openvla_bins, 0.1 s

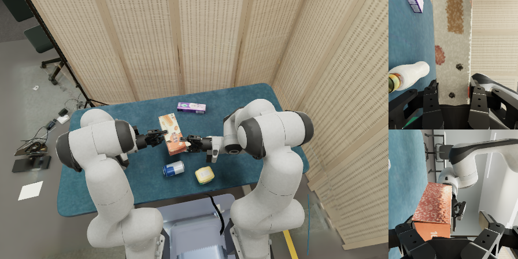R -68 72 1130, -100 -3 1, 1 -54 -84, 85. L -154 29 1186, 94 -27 20, 1 -57 -82, 39. Camera 1176, -2 -55 -83

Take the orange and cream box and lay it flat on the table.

128 128 128 128 128 128 254 128 128 128 128 127 128 1
